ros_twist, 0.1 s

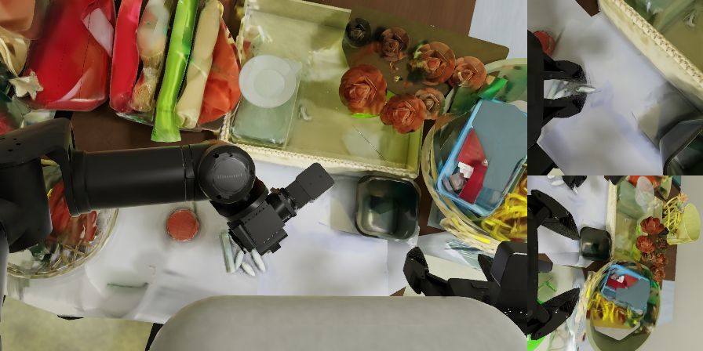R 272 -221 182, 57 10 -81, 16 -99 -1, 92. L 232 68 19, 1 0 -100, -61 -80 0, 21. Camera 161 43 955, 19 5 -98, 27 -96 0

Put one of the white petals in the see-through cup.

right_twist: {linear: {x: 0.000, y: 0.000, z: 0.000}, angular: {x: 0.00, y: 0.00, z: 0.00}}
right_gripper: {position: 0.092}
left_twist: {linear: {x: -0.002, y: -0.003, z: -0.016}, angular: {x: 0.00, y: 0.00, z: 0.00}}
left_gripper: {position: 0.020}
